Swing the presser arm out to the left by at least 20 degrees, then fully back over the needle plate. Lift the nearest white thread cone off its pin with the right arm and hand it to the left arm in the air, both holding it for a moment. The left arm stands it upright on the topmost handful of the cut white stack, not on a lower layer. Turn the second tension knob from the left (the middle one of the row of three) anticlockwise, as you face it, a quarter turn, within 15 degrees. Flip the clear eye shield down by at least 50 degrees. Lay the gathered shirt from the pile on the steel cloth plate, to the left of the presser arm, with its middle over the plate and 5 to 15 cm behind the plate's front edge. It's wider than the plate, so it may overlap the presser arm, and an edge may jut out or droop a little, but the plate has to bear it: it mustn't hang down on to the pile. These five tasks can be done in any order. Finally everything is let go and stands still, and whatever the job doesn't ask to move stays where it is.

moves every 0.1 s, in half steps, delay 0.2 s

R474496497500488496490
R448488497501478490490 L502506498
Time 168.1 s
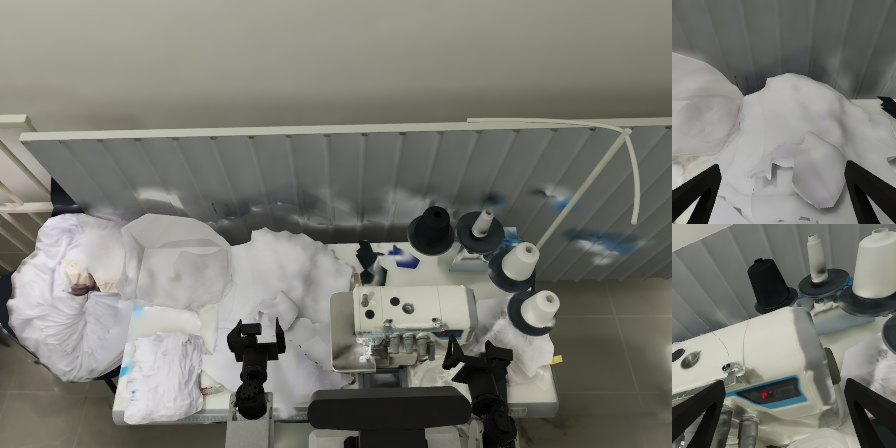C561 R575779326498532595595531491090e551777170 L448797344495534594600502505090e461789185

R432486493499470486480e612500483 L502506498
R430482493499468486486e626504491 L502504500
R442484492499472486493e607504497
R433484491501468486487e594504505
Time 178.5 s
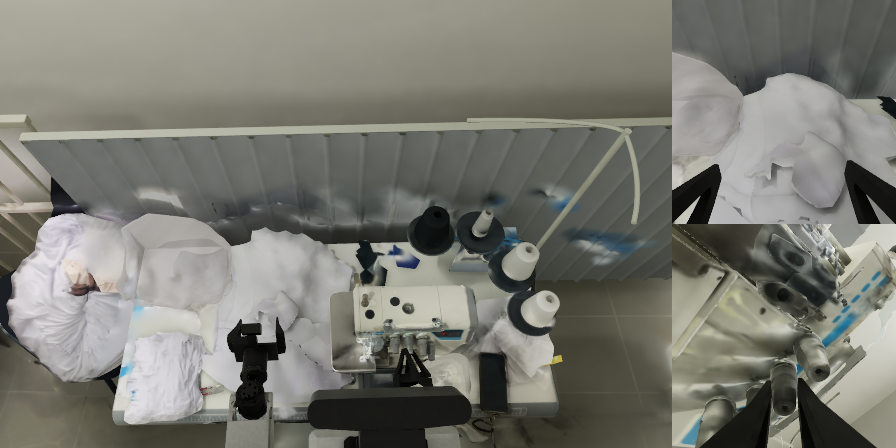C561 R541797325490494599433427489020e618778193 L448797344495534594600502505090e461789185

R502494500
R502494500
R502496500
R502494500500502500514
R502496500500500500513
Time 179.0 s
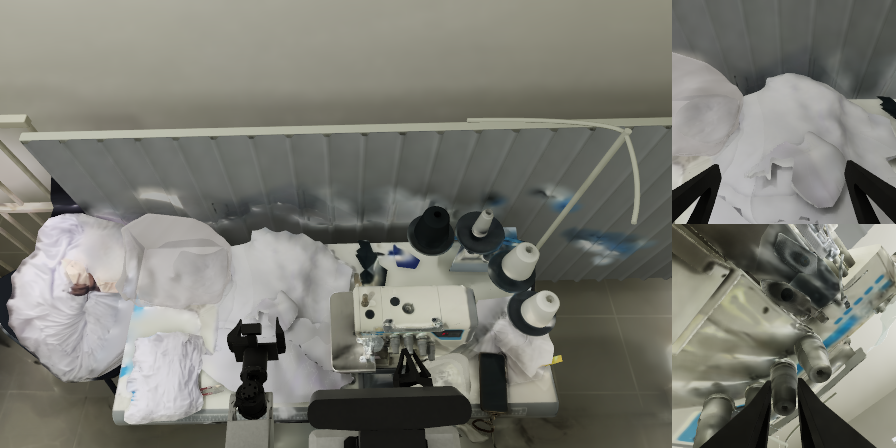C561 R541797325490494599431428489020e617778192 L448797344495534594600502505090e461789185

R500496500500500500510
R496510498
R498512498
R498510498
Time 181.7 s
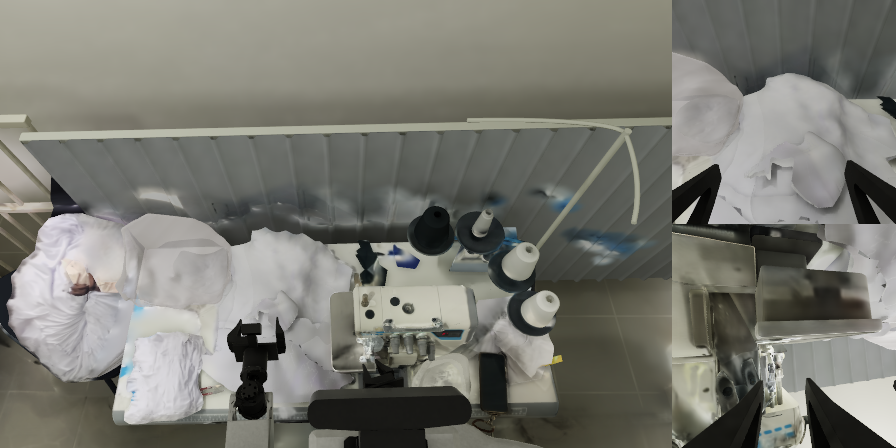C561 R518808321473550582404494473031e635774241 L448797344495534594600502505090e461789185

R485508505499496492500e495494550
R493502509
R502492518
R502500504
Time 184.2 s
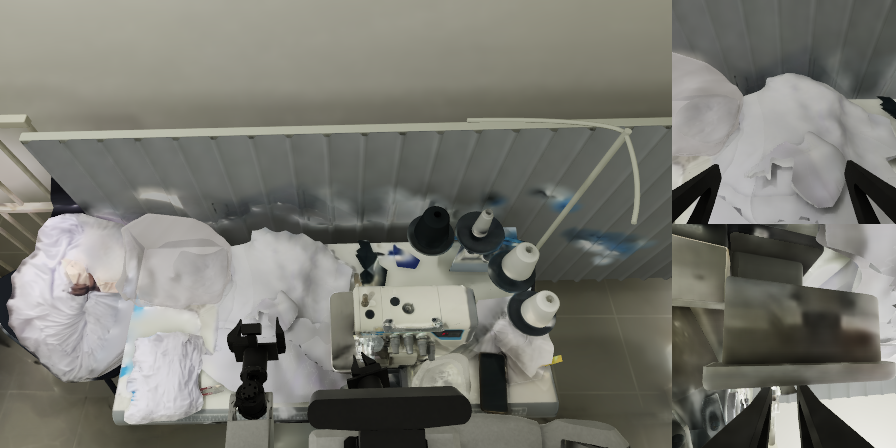C561 R510815327476551583404500472019e629775260 L448797344495534594600502505090e461789185

R471496511e476502536
R479496508e486494539
R482490514502500502505
R484492515502500502505
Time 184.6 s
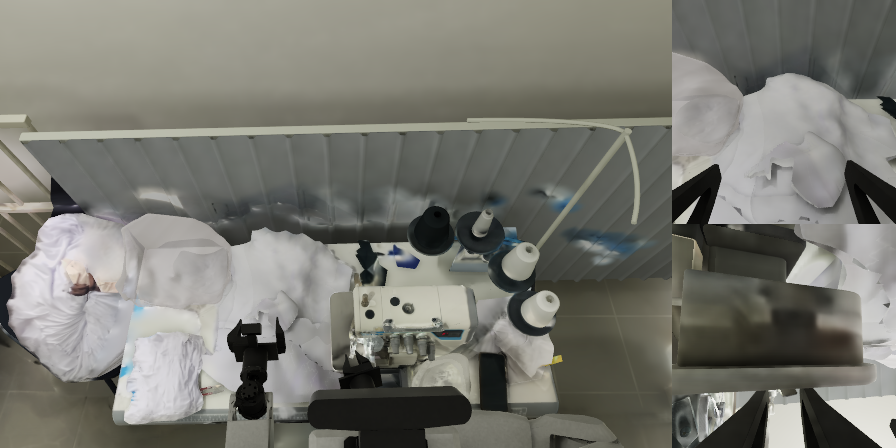C561 R505816327477551583404501472023e625777263 L448797344495534594600502505090e461789185

R481496510
R483496510e487496529
R483496510e486494535
R484494515
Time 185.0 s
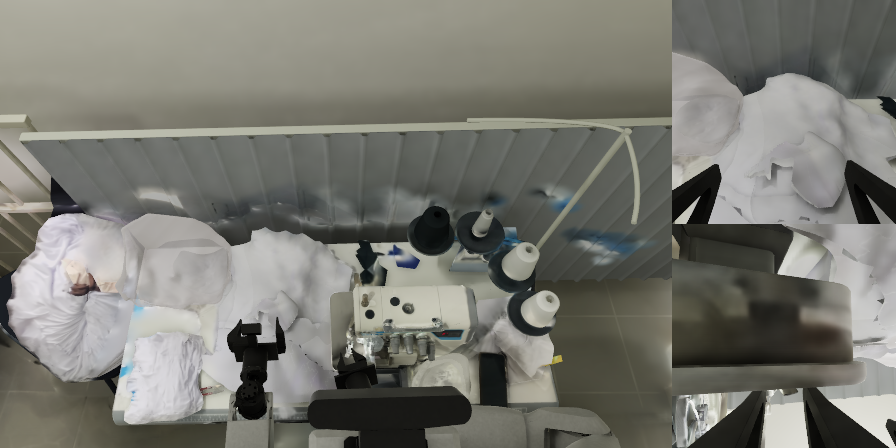C561 R503815328477551583404501472028e623777267 L448797344495534594600502505090e461789185

R491494511
R497496508
R500498504
R500498504
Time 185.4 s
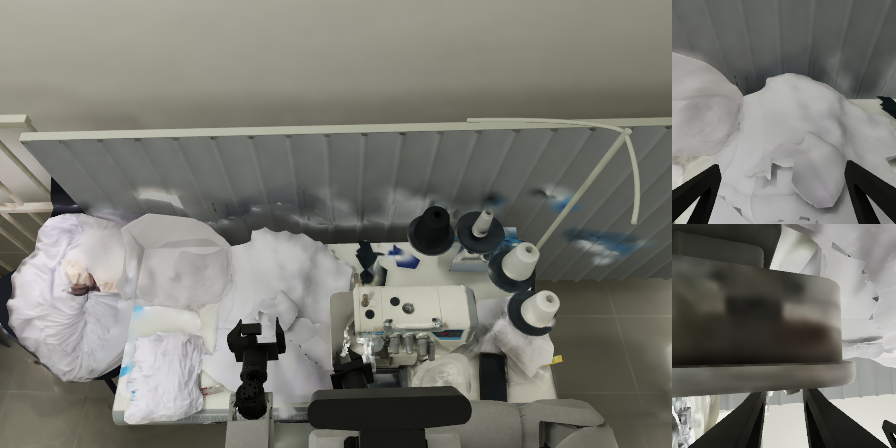C561 R501815329476551582404501472028e621776270 L448797344495534594600502505090e461789185

R500498504
R500498504
R500498504
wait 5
R498500496
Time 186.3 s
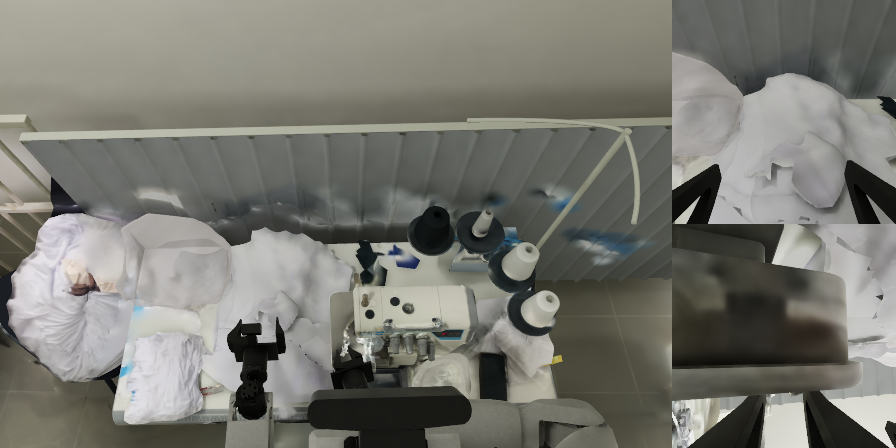C561 R501815330476551583404501472028e621776271 L448797344495534594600502505090e461789185

hold
R513500493
R527500487
R538500486500500500493
R545504488500502498493
R547504493500502498493e538472500
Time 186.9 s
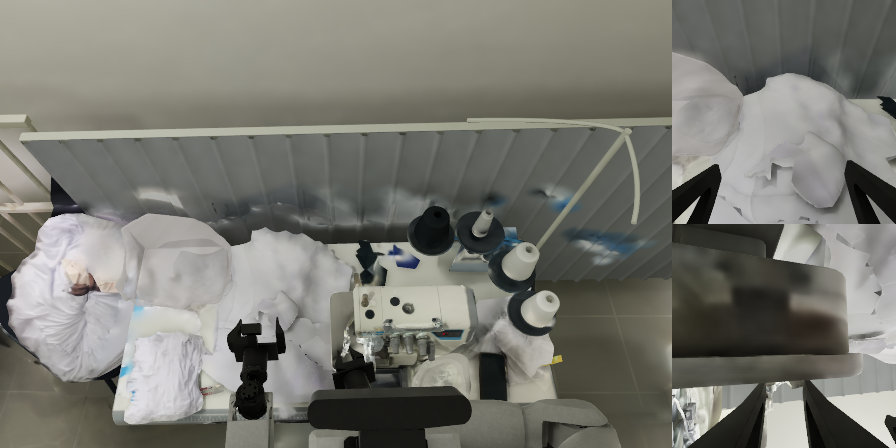C561 R502814329475551582404499471027e623775270 L448797344495534594600502505090e461789185

R547504495e538470504
R534502501
R532502503
R532504503
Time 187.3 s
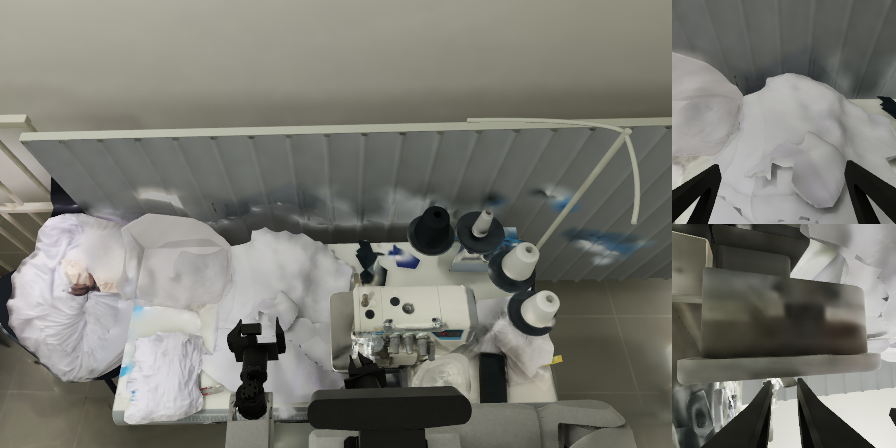C561 R509814326474550582404499471019e630771269 L448797344495534594600502505090e461789185

R534502503
R526502505
R524502504
R524504504
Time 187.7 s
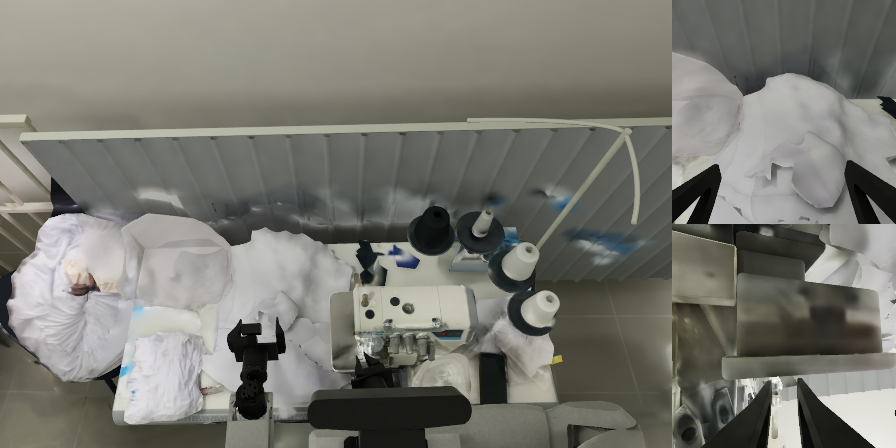C561 R513814326474551582405499470019e633768268 L448797344495534594600502505090e461789185

R527504507
R527504507
R527502507
R521502506
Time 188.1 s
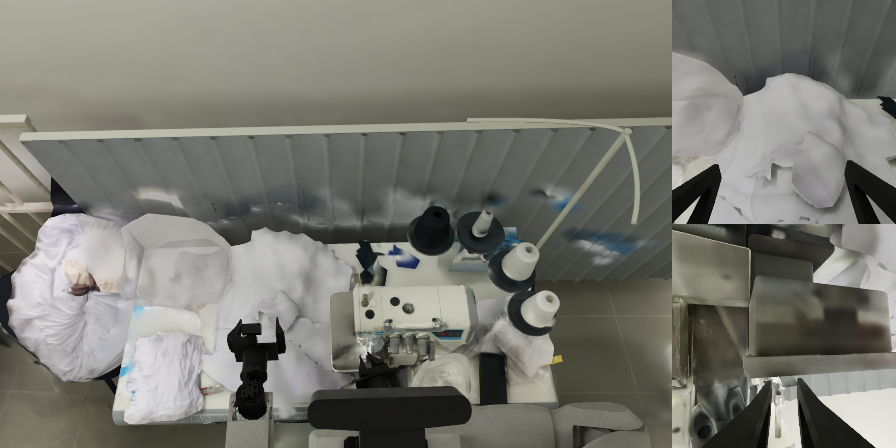C561 R515814326474551582405499470019e635767267 L448797344495534594600502505090e461789185

R516504506
R510502505
R510502505
R510504505
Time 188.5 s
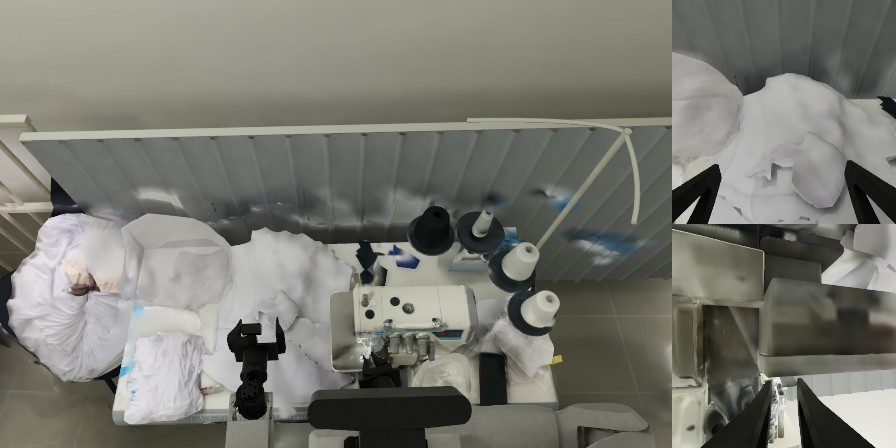C561 R517814326474551582404499470019e637766267 L448797344495534594600502505090e461789185

R510502505
R510502505
R508502505
R506502505
R506502505
R501494494500500498509
R494486481500498498509
R499472466499500508506
R505462452496502520500
R512466457497506532500
R514478463494510538500 Le484498498
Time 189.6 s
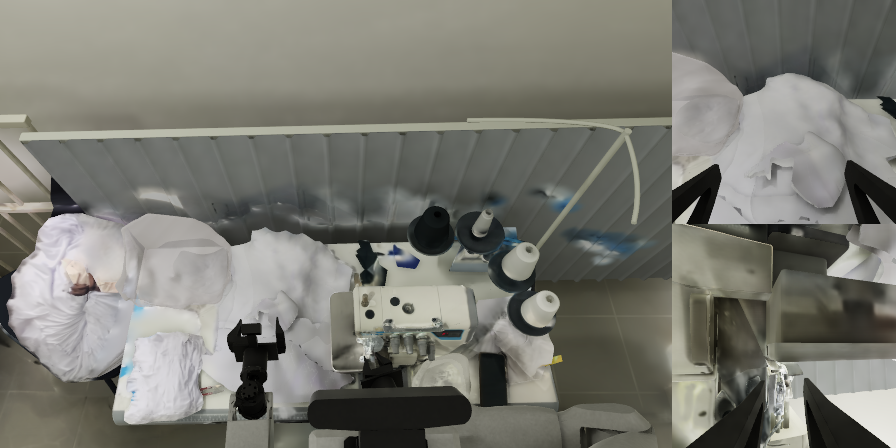C561 R518813325476551583404500472029e638765266 L448797344495534594600502505090e461789185

R515482471494512538500 Le482498498
R515482473494512538500
R513482471494512540500
R513482473496512540500
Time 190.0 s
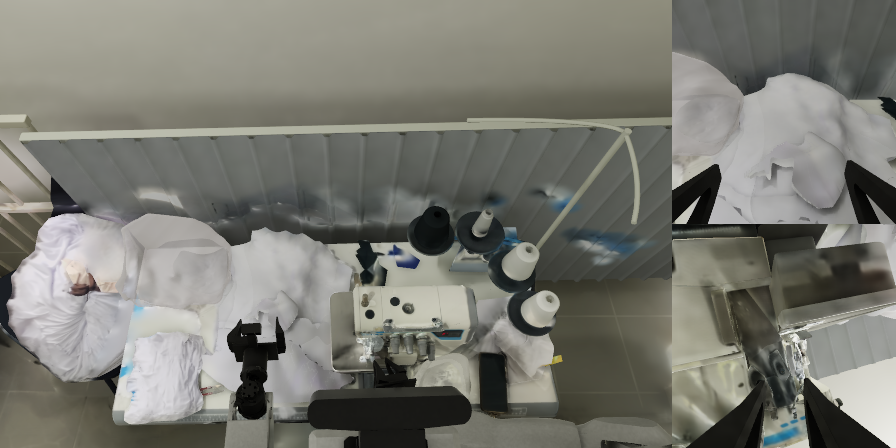C561 R525807320473545585405474483029e645761259 L448797344495534594600502505090e459789185

R515482473496512538500
R515480473496512538500
R517480476496514538500
R518480478496514538500
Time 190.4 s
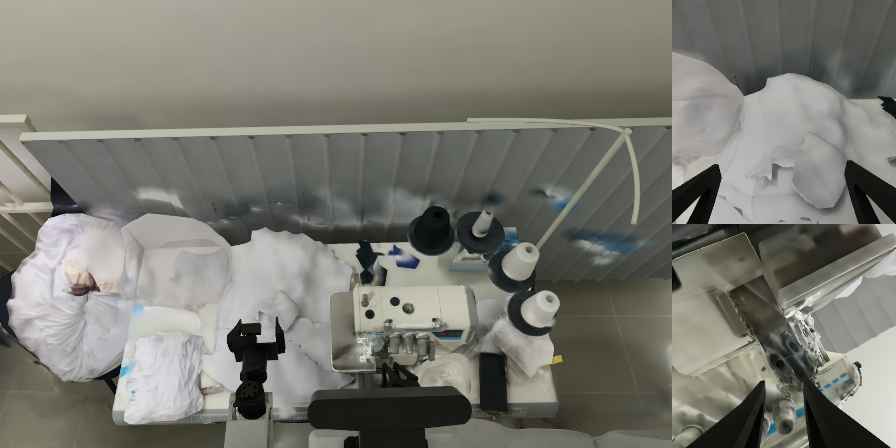C561 R530804318471539587414450494029e650758252 L448797344495534594600502505090e459789185

R520480480498514538500e516492445
R522478482498514538500e514494437
R526480479498516542500e513494433
R531484473498518544500e512494425
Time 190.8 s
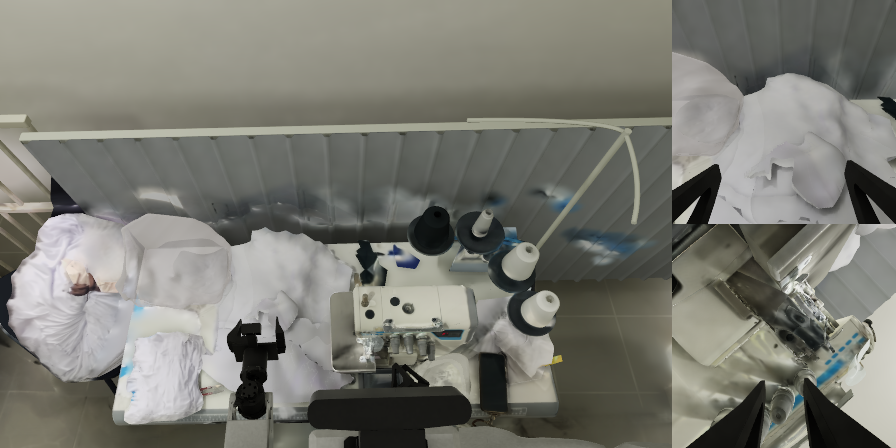C561 R536800317473533590428431504029e653755245 L448797344495534594600502505090e459789185

R535486475498520542500
R536484480500522544500e496506385
R542478482499524550500e487508368 Le488498499
R552476481500528556500e479510349 Le488498499
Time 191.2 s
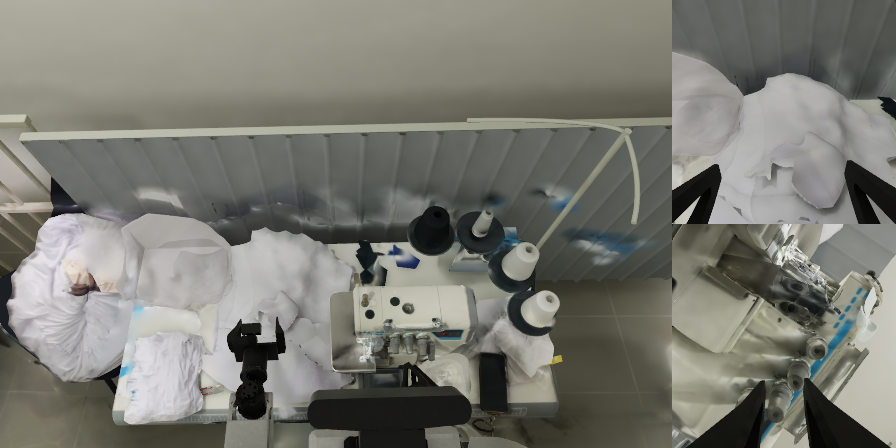C561 R542798316476528593444418510029e655754235 L448797344495534594600502505090e459789185

R562474482502534562500e474508339
R572470483501538568500e467506328
R584468484503544573500e456504315
R594466483502548577500e444504299
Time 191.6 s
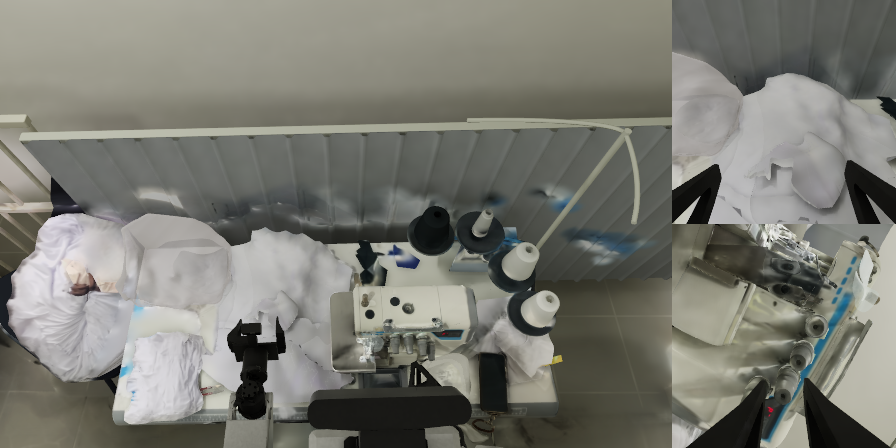C561 R545797316478525594456411513029e655755225 L448797344495534594600502505090e457789185

R604464484504550581505e429504286
R614464483504554585505e416504276
R624464484505558589505e402502271
R636464486505560593500e394498272
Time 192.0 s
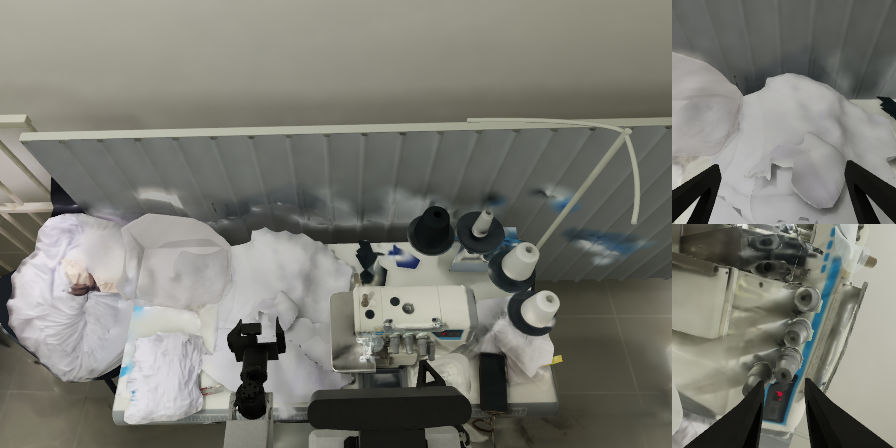C561 R550794316483522596476404517031e651756212 L448797344495534594600502505090e457789185

R646466487506562595500e388496280
R652468487506562595500e384492291
R658472490508562595506e387490310
R660476492509562593506e390490330
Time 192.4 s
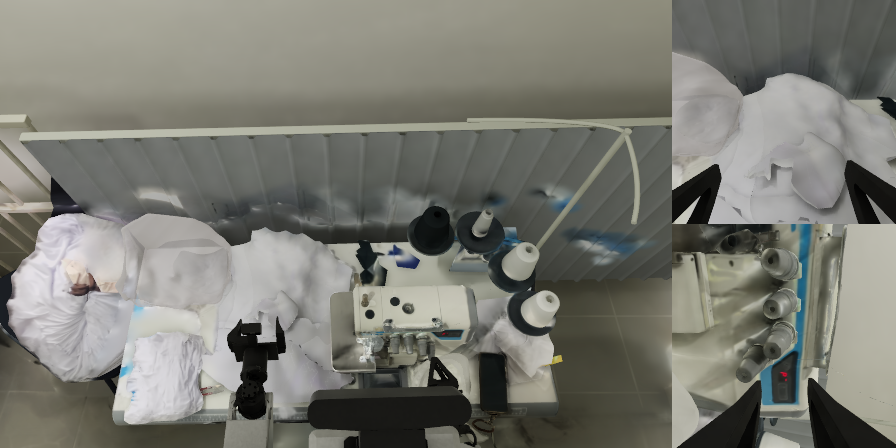C561 R557792317489519598502402519035e644758197 L448797344495534594600502505090e457789185

R655482494509558589508e398492357 L510504503495508508500
R643490496510550581506e407496384 L518508506489514513500
R619498500511540569509e422502418 L525510511484522520491
R586506505511528553507e439510452 L525506515483524524491
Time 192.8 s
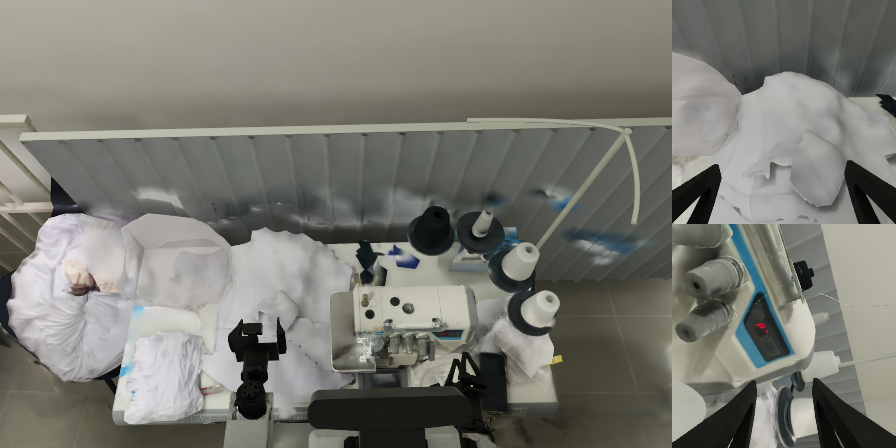C561 R571789319502516599538408514042e634759181 L449797344496535594600502504090e456789185

R561514510510520541511 L524504517483526526490
R555508518512516537508 L522506516483524526495
R558504522512516537510 L522506516483524524492
R556506522510516537507 L524506517483524524494
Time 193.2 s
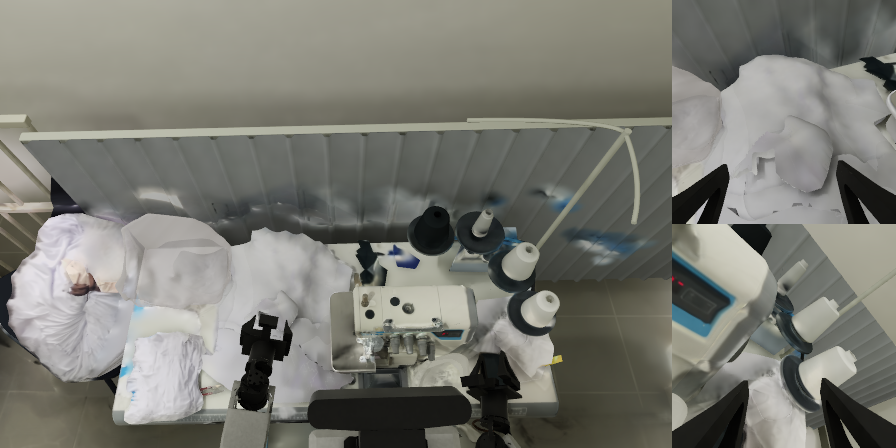C561 R592791321517514598574433497056e622760170 L456800346506548588597518484076e441789191

R556506522512516537511 L522506516483524526491
R556506522512516537508 L520508518483524526495
R558508522510516539511 L518510520483524526492
R554506522510516537507 L516512520483524524494
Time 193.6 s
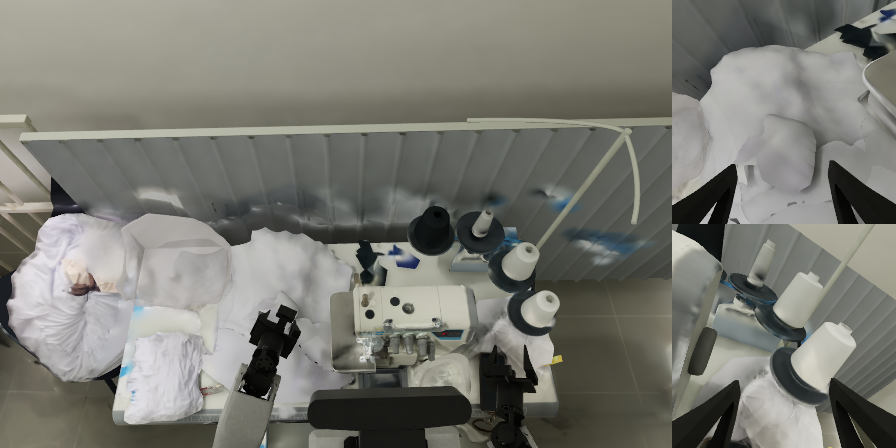C561 R604794326523512597588455485068e616765170 L462802348512560579589529464064e426789203

R533500511508512521500e457526504 L505506515490514517500
R525502509506510519507e457526504 L497510514497506512500e483496526
R529504509508510523507 L499518510497504510500
R529504511508510523505 L512532499491508505500
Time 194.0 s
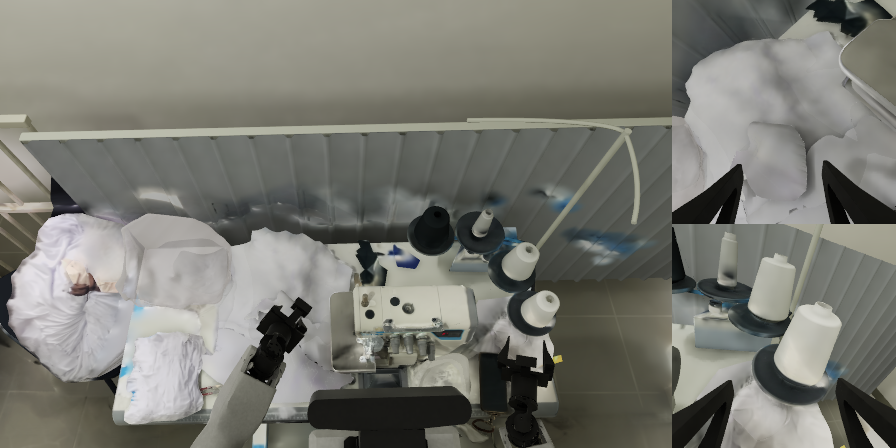C561 R614795330527513595594474476078e610770172 L466804351513568572578538450057e414786215

R523500508505510515500 L508520501496506504500
R516498506505508513506 L498514502
R514500503505506513506 L496512504
R512500503505506513500e468516503 L496516502
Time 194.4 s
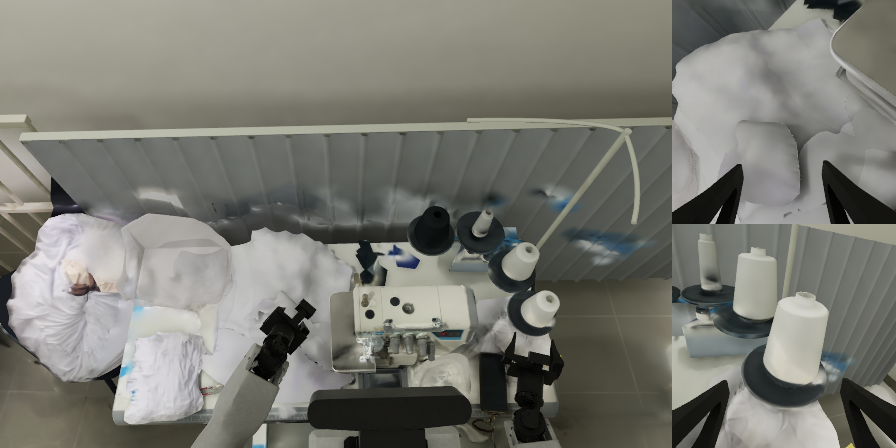C561 R620797332530513594595486472085e606773174 L468809351515571569575537445057e414787217

R512500503503506510500e467516505 L496516502
R510500503503508510500 L498514500e521508492
R510502503503506510500 L498512500e523510490
R510500501503506508500 L502510500
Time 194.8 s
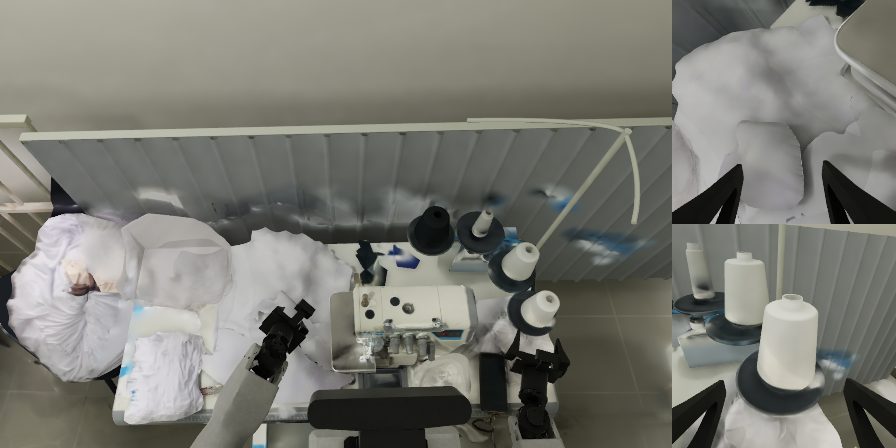C561 R623797334531513594595494469089e603775175 L467811352514571569574539446057e414787217

R506498499502504504500 L502510496
L500506498
R496500498
R496498496
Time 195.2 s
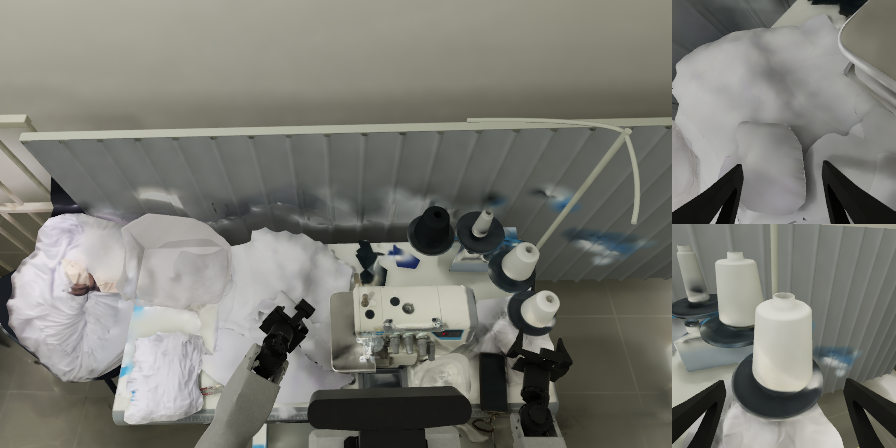C561 R624797334532513594595498468089e601776176 L467812352514570570575539446057e416788216

R496498496
hold
hold
hold
hold
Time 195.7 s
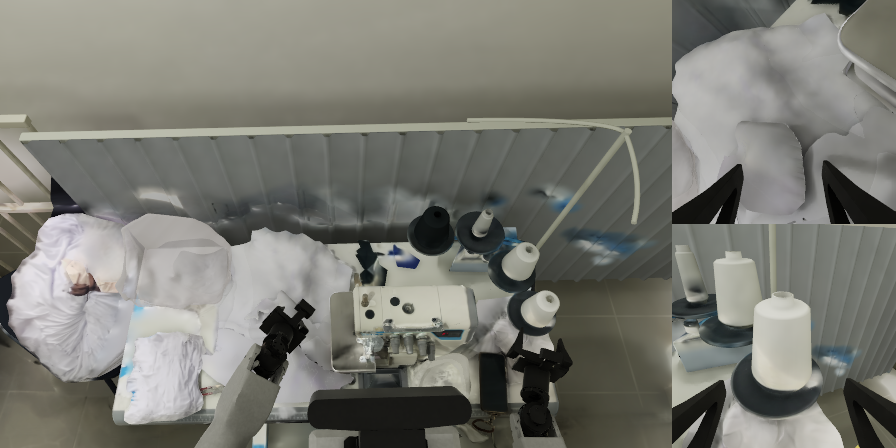C561 R625798334533514593594498467089e601776176 L467812352514570570575539446057e416788216

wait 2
L500506498
L500510496500498500500
L500512496
L502512496
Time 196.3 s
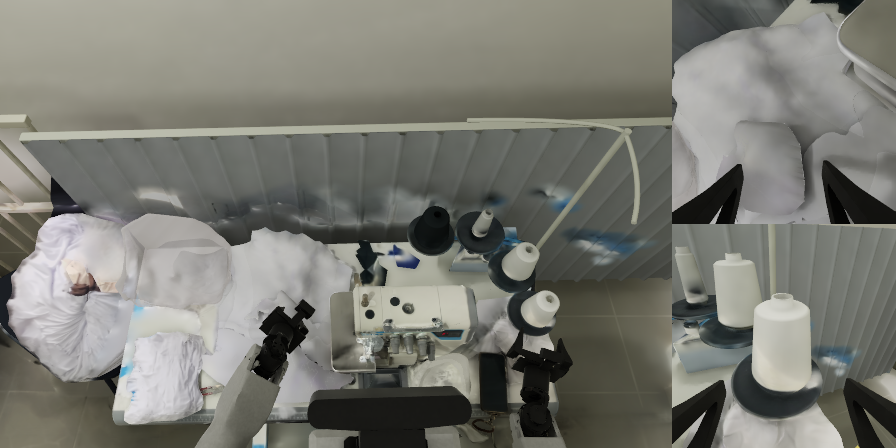C561 R625797334533513593594498467089e601777176 L467813352514570570575539446057e417788215

L502512498500498500500e527510489
L502510496e529510487
L507514495
L504514498
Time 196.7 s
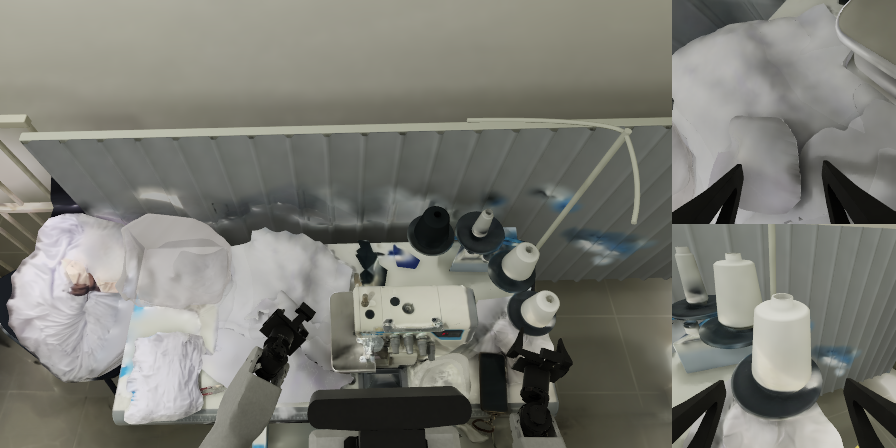C561 R625797334533513593594498467089e601777176 L467815351512571570575540447057e419789214

L498512500
L498512500e521508492
L500512500e527508491
L502512500
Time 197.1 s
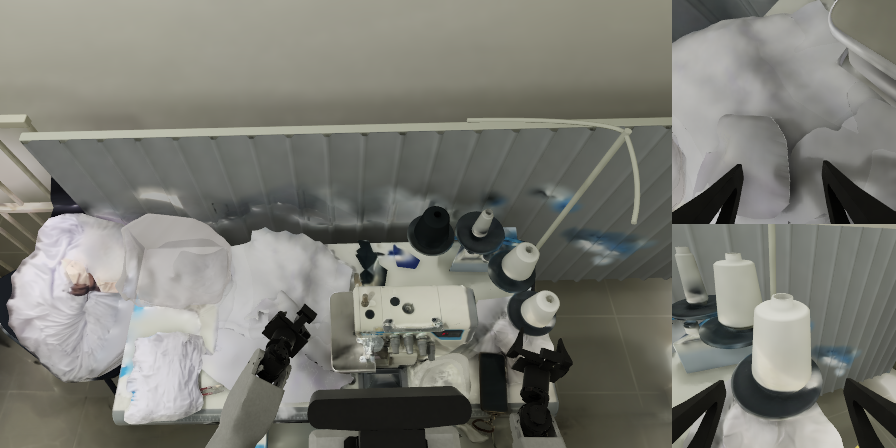C561 R625797334533513593594498467089e601777176 L467818351513571569575539446057e422790212

L508512499
L504514498
L500512498e523506492
L500514498e529508491
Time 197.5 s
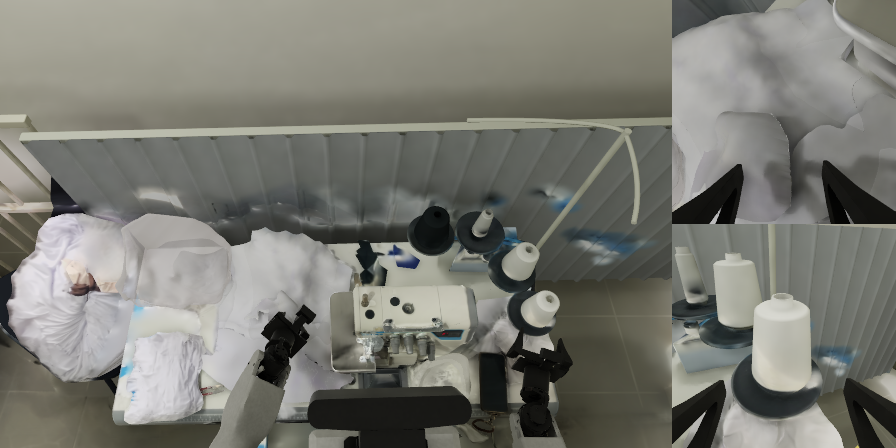C561 R625797334533513593594498467089e601777176 L467820351512571570575539447057e425791211

L504514500
L504512500
L500504500500498500495
L500502500500498500495
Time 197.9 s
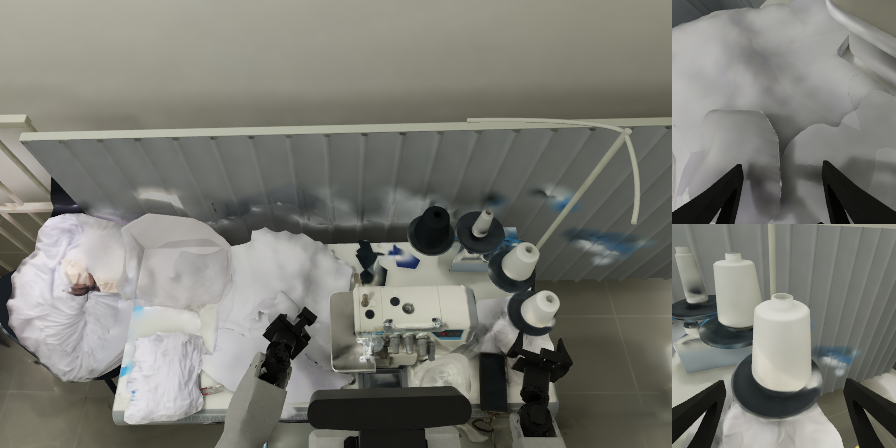C561 R625797334533513593594498467089e601777176 L467823351513571570575539447057e429792209

L500502500500500500492
L500500500500500500492
L498500500500500500492
L500500500500498500492
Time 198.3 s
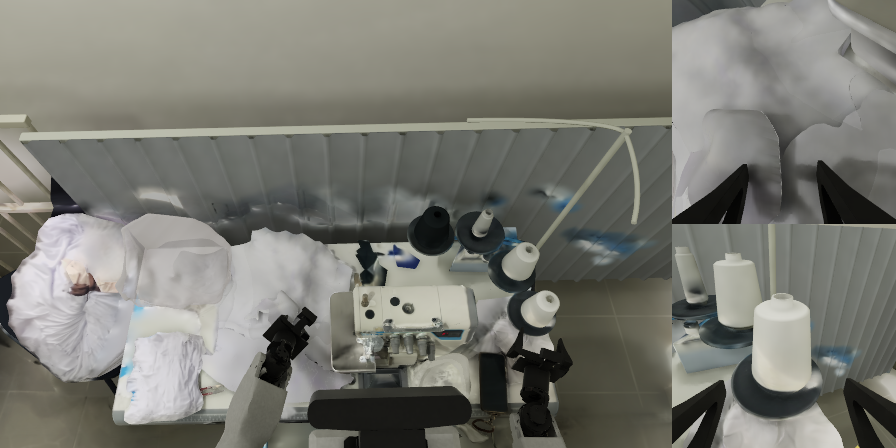C561 R625797334533513593594498467089e601777176 L467823351512571570575539447049e429792209

L500500500498500500492
L500502498498500500492
L500500500500500500492e506502499
L500500500500500500492
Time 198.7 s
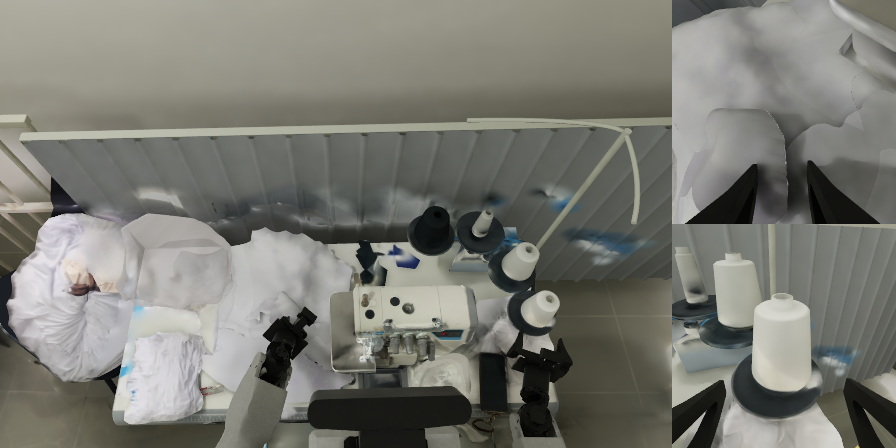C561 R625797334533513593594498467089e601777176 L467823351512571570575539447034e429792209

L504500498500500500492
L502502498500500500492
L500500500500500500492
L500500500500500500492
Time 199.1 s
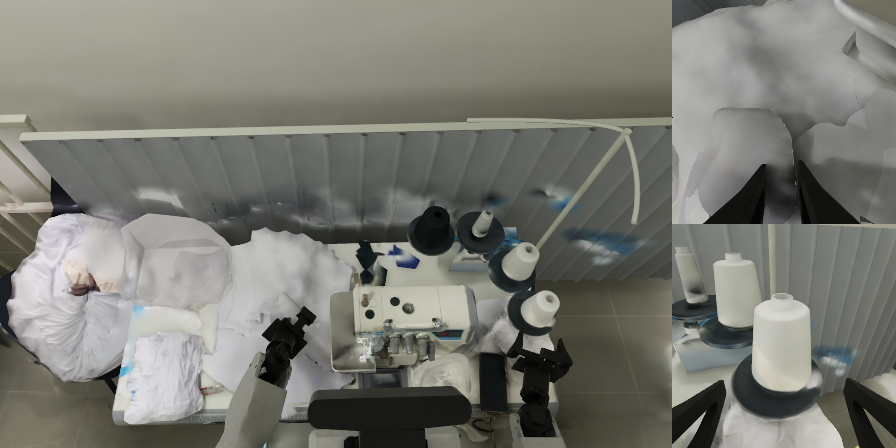C561 R625797334533513593594498467089e601777176 L466823351511571570575540448021e430792209

L500500500500500500493
L500500500500500500493
L500500500500500500494
L500500500500500500495
